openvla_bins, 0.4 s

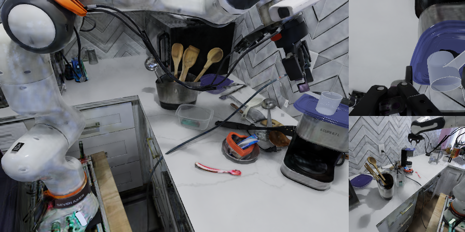R 332 -81 537, 46 86 24, 59 -49 65, 56. Camera 574, -1 -82 -57

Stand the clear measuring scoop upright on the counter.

143 123 124 125 132 126 190
